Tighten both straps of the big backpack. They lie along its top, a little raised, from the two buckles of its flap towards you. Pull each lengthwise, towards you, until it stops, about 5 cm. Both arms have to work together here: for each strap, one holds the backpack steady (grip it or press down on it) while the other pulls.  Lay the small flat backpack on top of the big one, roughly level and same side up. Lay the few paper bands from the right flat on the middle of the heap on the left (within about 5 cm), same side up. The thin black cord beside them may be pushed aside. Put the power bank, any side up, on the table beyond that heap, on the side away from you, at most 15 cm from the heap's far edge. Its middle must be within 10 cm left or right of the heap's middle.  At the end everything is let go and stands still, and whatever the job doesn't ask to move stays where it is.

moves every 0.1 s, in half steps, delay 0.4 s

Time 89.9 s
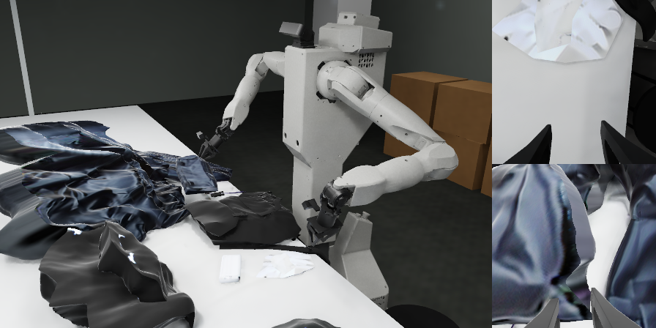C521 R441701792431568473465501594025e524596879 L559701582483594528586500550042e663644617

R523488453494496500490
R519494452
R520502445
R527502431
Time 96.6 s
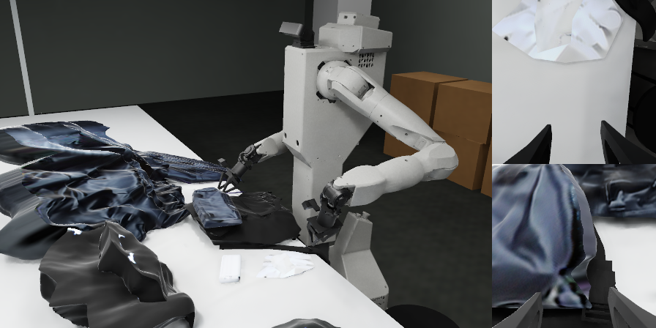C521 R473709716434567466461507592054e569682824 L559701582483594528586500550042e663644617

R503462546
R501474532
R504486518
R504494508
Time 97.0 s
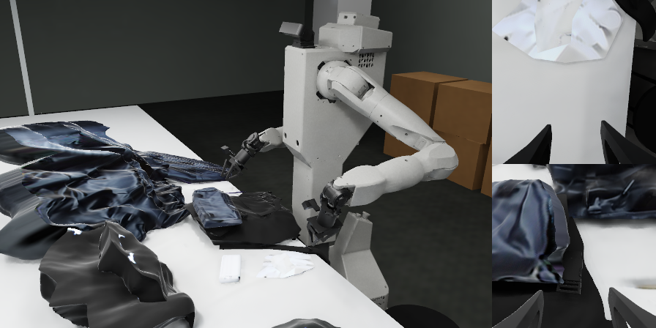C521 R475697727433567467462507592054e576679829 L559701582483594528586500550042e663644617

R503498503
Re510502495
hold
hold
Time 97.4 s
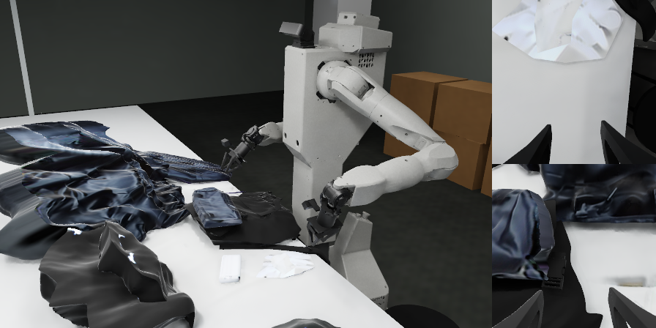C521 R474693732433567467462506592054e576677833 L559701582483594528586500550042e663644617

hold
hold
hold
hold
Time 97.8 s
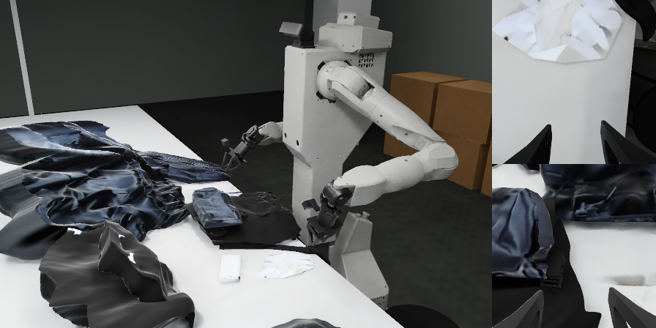C521 R474693732433567467461506592054e577677833 L559701582483594528586500550042e663644617

hold
hold
hold
hold
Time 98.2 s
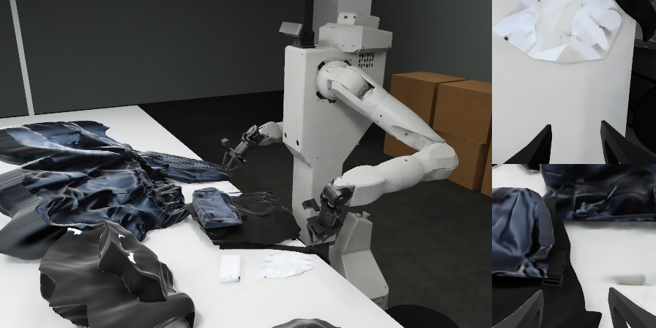C521 R475693732433567467461506592054e577677833 L559701582483594528586500550042e663644617

hold
hold
hold
hold
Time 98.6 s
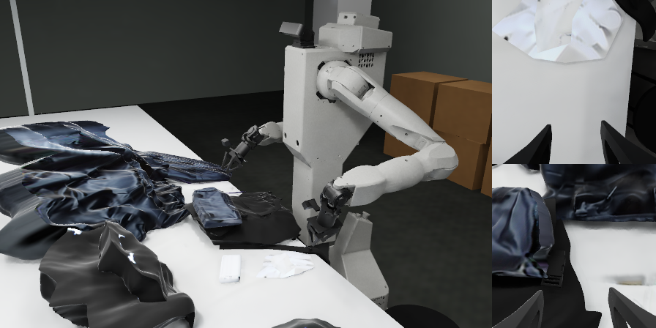C521 R475693732433567467461506592054e577677833 L559701582483594528586500550042e663644617

hold
hold
hold
hold
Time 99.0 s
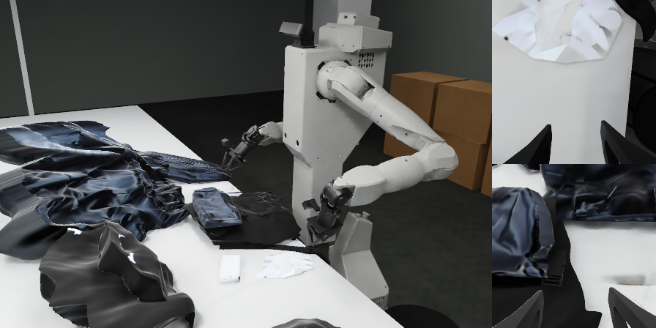C521 R475693732433567467461506592054e577677833 L559701582483594528586500550042e663644617

done
